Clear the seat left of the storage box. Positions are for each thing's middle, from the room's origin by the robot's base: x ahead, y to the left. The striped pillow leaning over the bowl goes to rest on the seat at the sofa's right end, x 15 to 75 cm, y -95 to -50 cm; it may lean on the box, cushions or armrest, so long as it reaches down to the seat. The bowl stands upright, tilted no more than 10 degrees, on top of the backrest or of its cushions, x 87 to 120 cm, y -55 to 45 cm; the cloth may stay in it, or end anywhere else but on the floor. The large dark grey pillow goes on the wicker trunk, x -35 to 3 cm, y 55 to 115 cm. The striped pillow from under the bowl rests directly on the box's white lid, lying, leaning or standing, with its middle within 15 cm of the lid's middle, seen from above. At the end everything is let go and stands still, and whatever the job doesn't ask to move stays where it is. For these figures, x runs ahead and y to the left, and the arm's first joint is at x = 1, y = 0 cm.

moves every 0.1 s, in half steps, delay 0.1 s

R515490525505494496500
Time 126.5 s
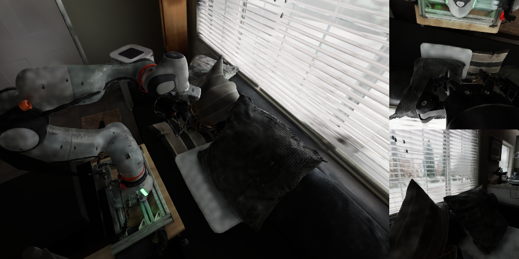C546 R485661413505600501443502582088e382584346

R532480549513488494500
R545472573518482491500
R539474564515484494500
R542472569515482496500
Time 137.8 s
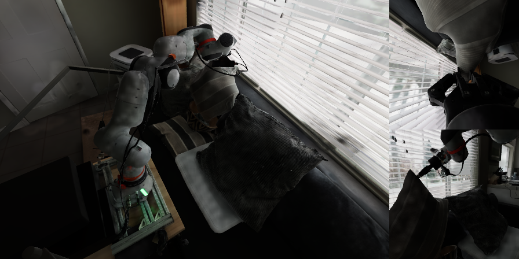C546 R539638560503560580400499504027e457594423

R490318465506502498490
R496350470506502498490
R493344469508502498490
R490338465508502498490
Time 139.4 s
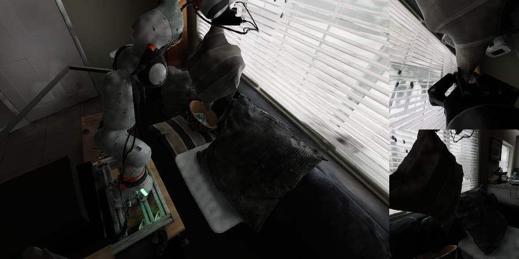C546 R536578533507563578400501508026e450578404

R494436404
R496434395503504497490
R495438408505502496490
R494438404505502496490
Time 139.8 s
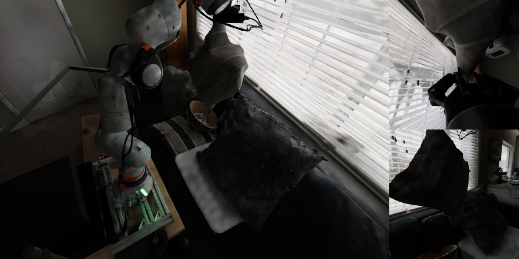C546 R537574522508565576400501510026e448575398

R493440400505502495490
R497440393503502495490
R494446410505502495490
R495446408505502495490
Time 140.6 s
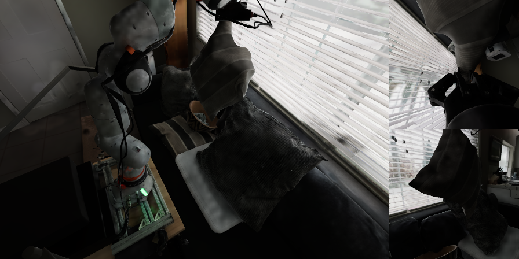C546 R540568498512569572401502515026e443570386

R501452406502500491490
R505452399502502491490
R503454414504500491490
R505456413504500491490
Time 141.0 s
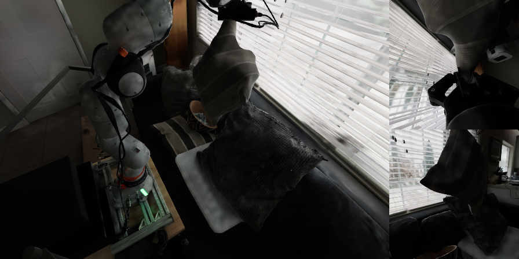C546 R543566486515571569402503518026e441569381

R506458411501500489490
R510460402499500488490
R507460419501498487490
R508462417501498487490
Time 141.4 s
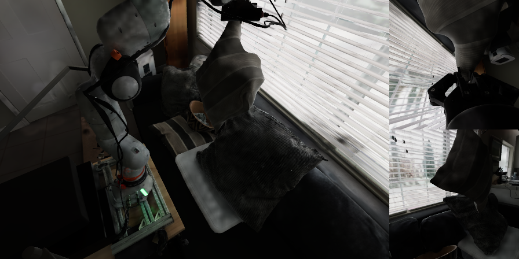C546 R546565474517573566402504521026e439569378

R511462414501500487490
R515464406501500487490
R510464423501498487490
R511466420501498487490
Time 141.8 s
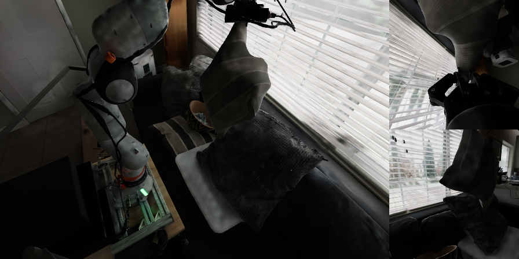C546 R549565462520575563403506524025e438568375

R514468417499498488490
R518468408498500486490
R514466423501498487490
R516464423500498485490
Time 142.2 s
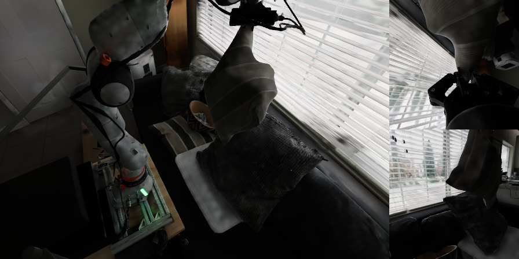C546 R553565451523578559404508527025e438568373

R517464420498500486490
R521464411496500485490
R517462427498498486490
R518460424498498486490
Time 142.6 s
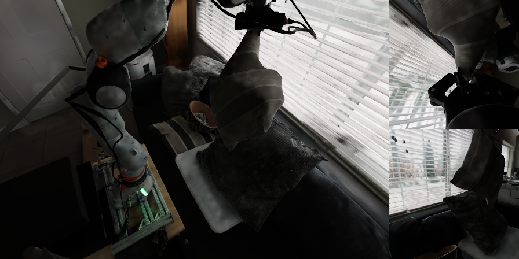C546 R557566439525580555405510530025e438568371

R520460422498498484490
R525462412496500485490
R519462428496498485490
R521462426496498485490
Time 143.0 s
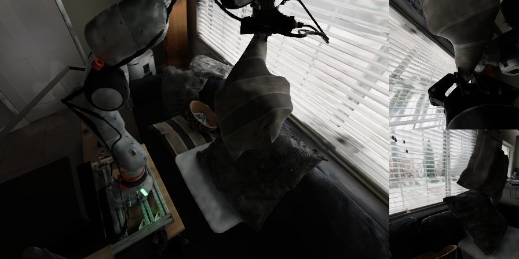C546 R560567427528581551406512532025e438568370

R524464423496498485490
R528466415493500483490
R526466430496498485490
R528468428494498485490
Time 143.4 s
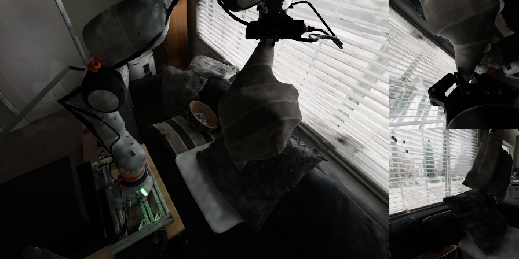C546 R563567416531582548407514535025e438568369

R528468424494498485490
R534470414491500484490
R530470429493498483490
R530470427493498483490
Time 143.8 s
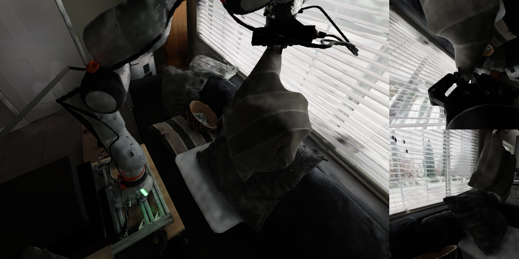C546 R567568404533584544409516537025e439568368

R528472424491498484490
R531474417491498484490
R526472428492498486490
R523472435492496486490
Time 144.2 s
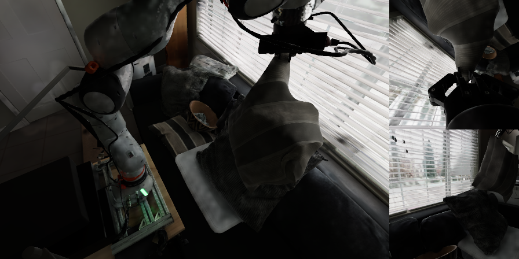C546 R570570393535585540410519539025e440569368

R522470446494496485490
R522470452494496485490
R519468457496496485490
R519466464496494485490
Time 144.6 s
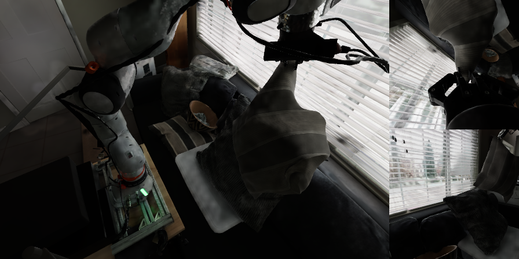C546 R572571386536586537411520540025e441569367

R516466469496494485490
R515464473496494485490
R514464475496494487490
R514464475496494487490
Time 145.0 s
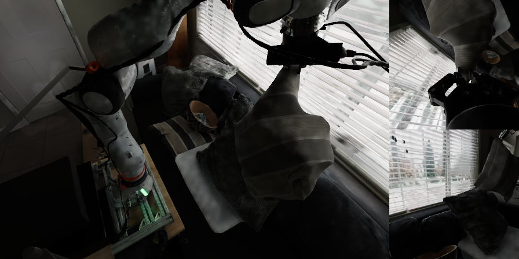C546 R573572382537586536411521541025e442569367

R516464475496494485490
R513464480498492486490
R512462484498492486490
R510462491498492486490
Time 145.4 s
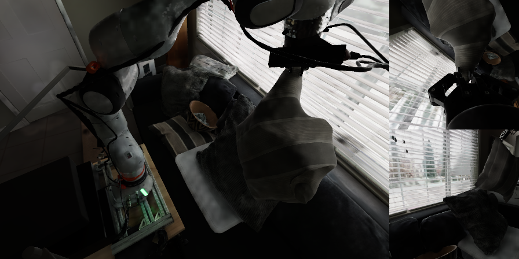C546 R573573379537586534411522541025e442569368

R509460495500492485490
R510460497500492485490
R509460495500492485490
R508464498501492487490
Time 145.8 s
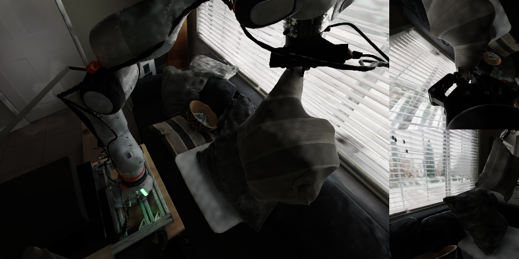C546 R574571379538586534411524540025e443569368

R509474502502494491490
R507486504503496495490
R506496507
R504502505
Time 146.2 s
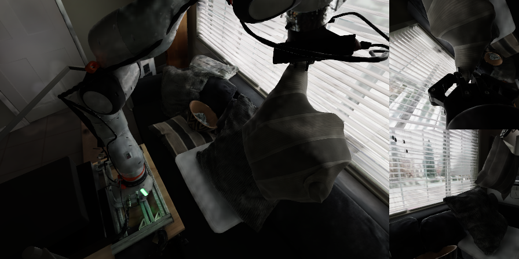C546 R574567378541584536411527537025e443569368

R501504502
hold
hold
hold
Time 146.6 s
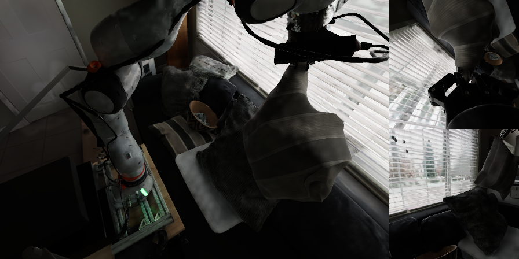C546 R575568379541584536411527537025e444569368

hold
hold
R505504472498502499490
R511510443495504497490
R519516418493506496490
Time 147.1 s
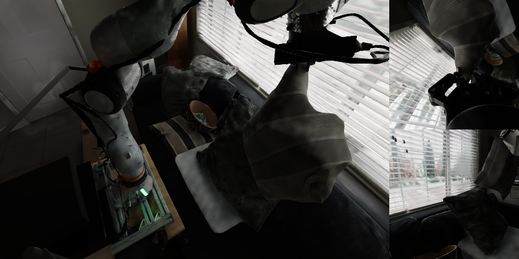C546 R575568376541584535412527538025e444569368

R519518426493506498490
R523522425493506498490
R527524424493506498490
R530526415493506496490
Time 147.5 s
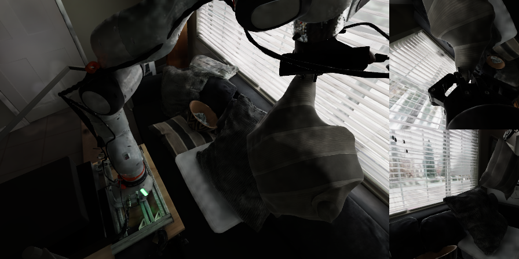C546 R576570365543585531413529540025e445570367

R528522430493506496490
R529522425493506496490
R528522424493506496490
R530524413493506496490
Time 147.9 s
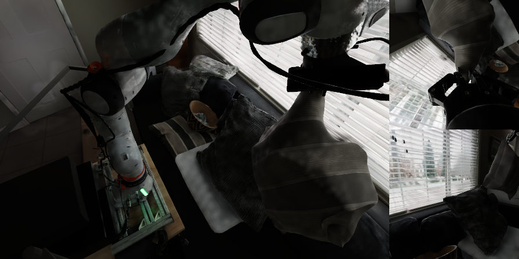C546 R579574353544585528414531541025e447570366

R525520427493504496490
R527520424491506496490
R526520422491506496490
R527522411488506495490
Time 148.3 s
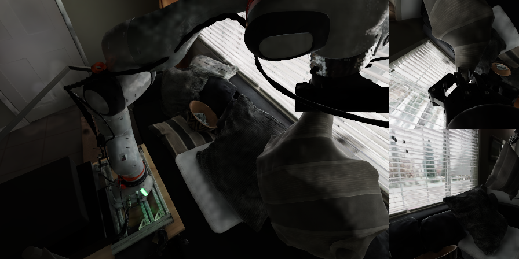C546 R581577342546586525416533542025e450571366

R525518427491506496490
R526520422491506496490
R525520420491506496490
R529522409488506495490
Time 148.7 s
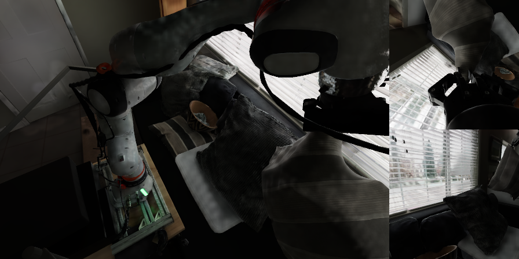C546 R583581331547586521417535543025e453572365

R525518425491506496490
R525524425491506496490
R524528423491506496490
R526534414489506497490
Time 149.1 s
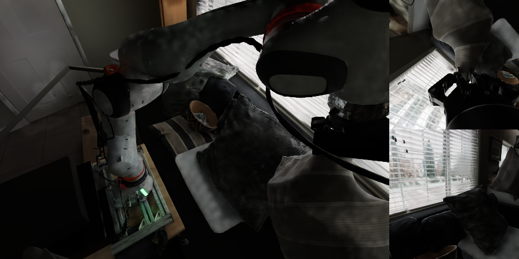C546 R585585320548586518418537544025e457574364

R522528430491506496490
R522536430491506496490
R522542431491506496490
R521552426491504496490
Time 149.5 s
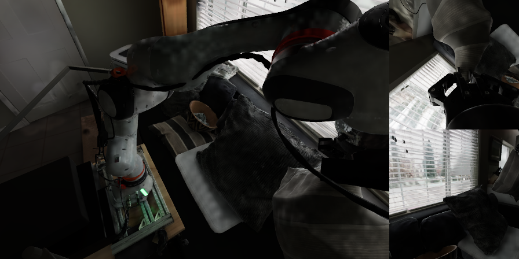C546 R588591309549586513420539545025e460576362

R516544439493504496490
R514556444495504495490
R511562451495504495490
R509574452495502495490
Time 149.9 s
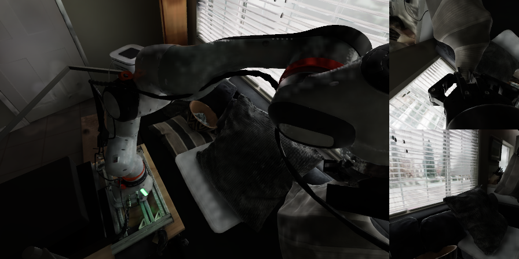C546 R590599300550586510421541545025e463577361

R506560463
R504568470
R504574476
R505586480
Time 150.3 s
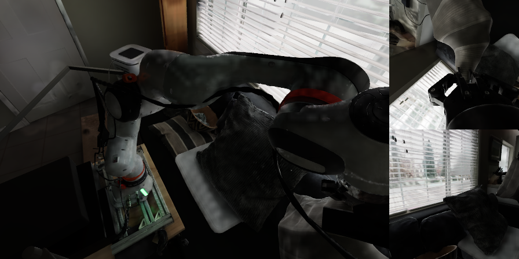C546 R591610295550586508421542545025e464578361

R503570487
R502574493
R500578500
R501586502
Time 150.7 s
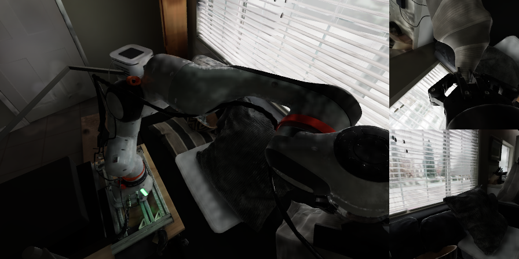C546 R591622292550586508421542545025e464578362

R497572505
R498574507
R497576505
R499586504
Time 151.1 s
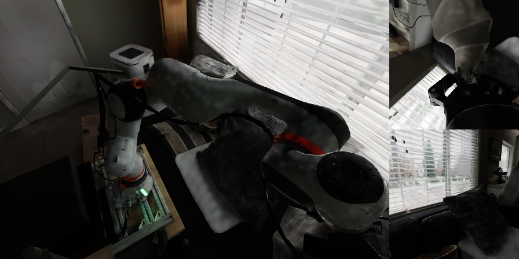C546 R591634292550586508421542546025e465578362

R499572504
R502576499
R506578492
R509584487
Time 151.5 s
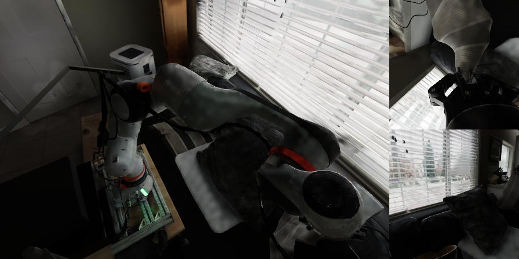C546 R592646291551586508421542546025e467580362

R507568488
R512570482
R517570479
R522576473
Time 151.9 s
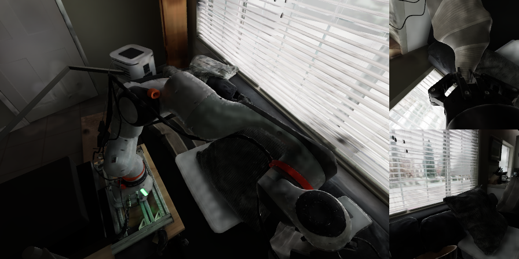C546 R593657289551586509422542546025e472583361

R518562476
R525562470
R530560467
R537566461
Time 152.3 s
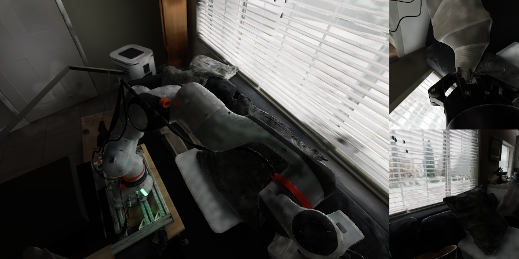C546 R595669285551586509422541546025e477588359

R532552466
R541558474492498500490
R548560485490498501490
R556564491490496501490
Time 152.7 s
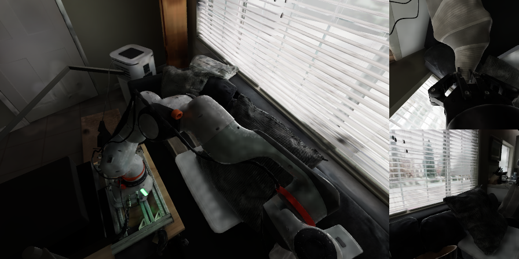C546 R599679281550586508421541546025e483594356

R563552518487492506490
R565538540484490509490
R568522558478488512490
R554506551480490512490
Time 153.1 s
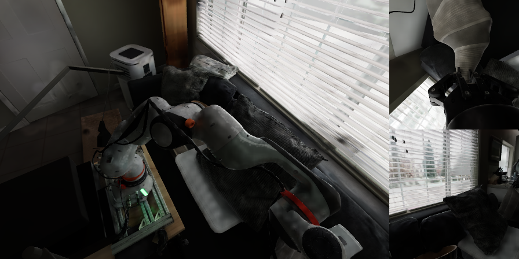C546 R607688285547588507418540540025e489601356

R551506556479492514490
R549510555479492514490
R548518559476492517490
R540514545479494514490
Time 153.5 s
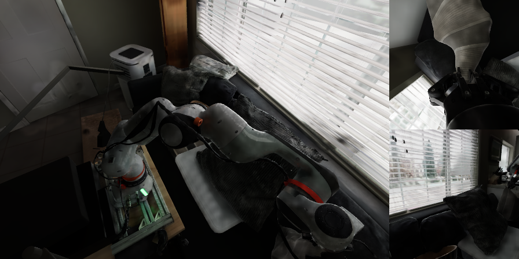C546 R614691295542591504413538532025e492605360

R540520547479494514490
R541522549477494515490
R542530555476494517490
R533526545479496514490
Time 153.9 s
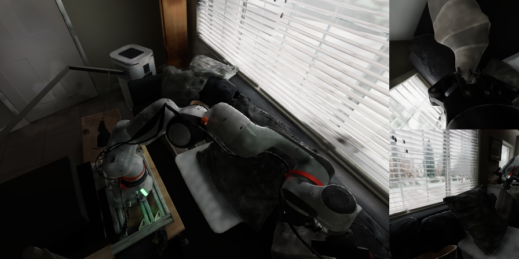C546 R620695304537593499410535526025e496610364

R532532549479494514490
R532538553480494516490
R533544557480492518490
R532552564478492519490
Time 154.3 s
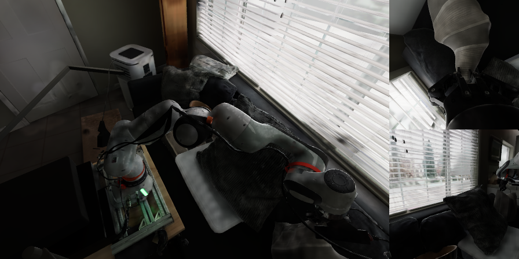C546 R626699313532595495408533520025e499615368

R530554562478492519490
R526554555480494516490
R515540533483496513490
R510534522483498513490
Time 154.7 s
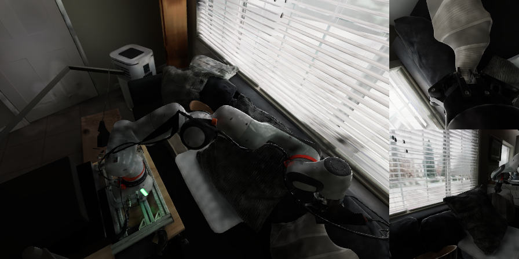C546 R631706324528596491405529514025e502623371

R506528515485498513490
R504524513485500513490
R503524512485500513490
R501522510486500510490
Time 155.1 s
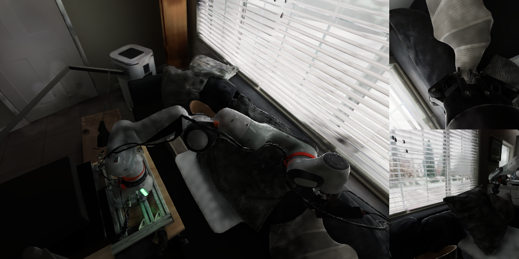C546 R633709328525596489404527511025e503628372

R500520508486500510490
R498518507486500510490
R500516506488502510490
R500514508488502508490
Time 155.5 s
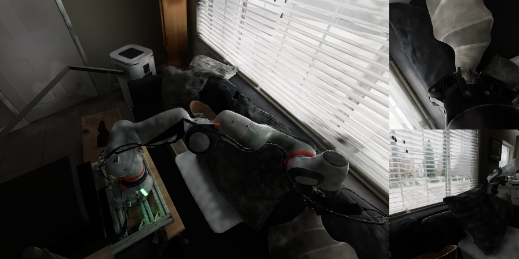C546 R634712330523596487403525509025e504631372

R500512506490502507490
R497510503490502507490
R496508501491502507490
R496508501491502507490
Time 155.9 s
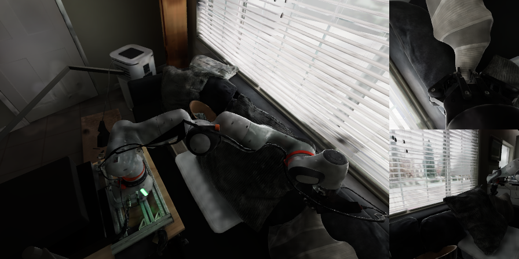C546 R634712331523596486403524509025e505633372

R494506500491502505490
R494506500491502505490
R494506500493502504490
R494506500495502504490
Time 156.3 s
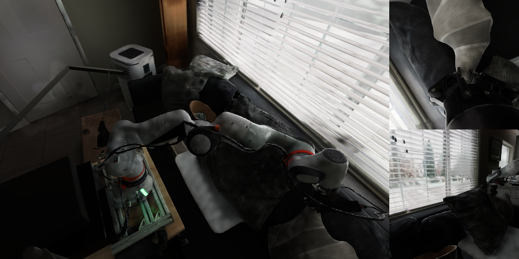C546 R634713331522596484403523509025e505633372

R494506500
R494506500
R494504500
R494504500
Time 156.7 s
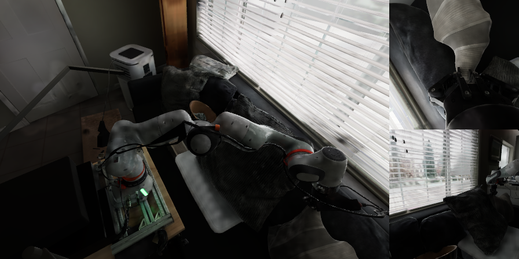C546 R634713331521596482403523508025e505634372

R493504498
R493504498
R493504498
R494504500
R494504500501502502540
R494504500501502502540
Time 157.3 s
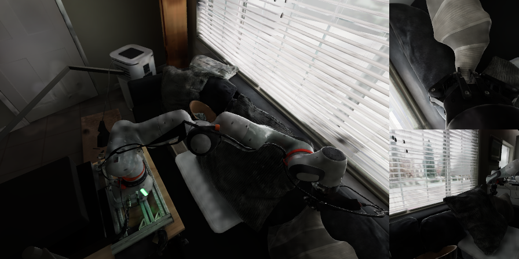C546 R634713331521596482403523508025e505634372

R496504499501500502540
R504496501499498498537
R509488502499498496528
R511484501499498496520
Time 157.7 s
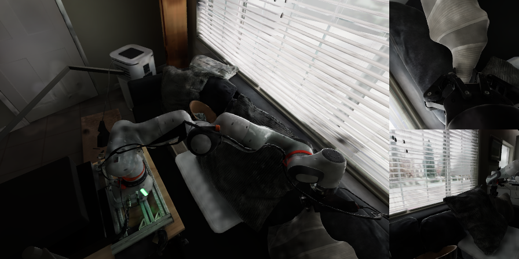C546 R632715330518597482403520510059e505634372

R511484503499498496511
R509484504
R509488504
R504492501
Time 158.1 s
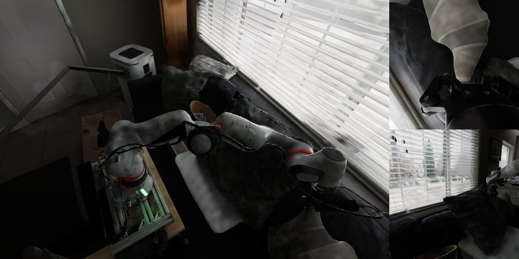C546 R633714331519596481403521509070e505634372

R504496499
R502500499
hold
hold
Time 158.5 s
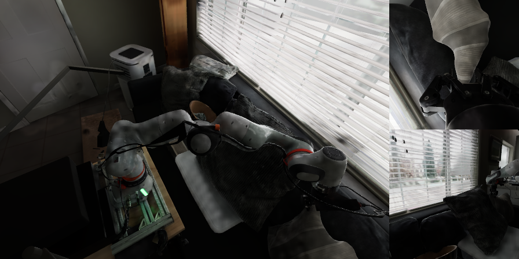C546 R634713331520596481403522509070e505633373

hold
R490462509
R482420516
R463386531512504499500
R446366544523508500500
R426374554534514501500
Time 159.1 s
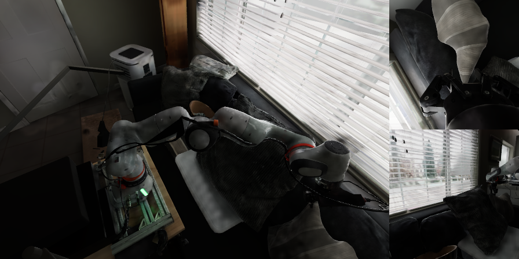C546 R634700333523596482404525510070e502625374

R411390562544516502500
R407410570552518502500
R408422573558520500500
R411426575558520498504
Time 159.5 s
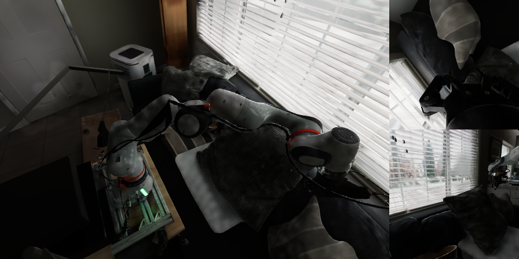C546 R626683339525597498405524521070e495608376

R413426574558520498500
R413422576558520498505
R413418576560520498500
R415416576559520496500
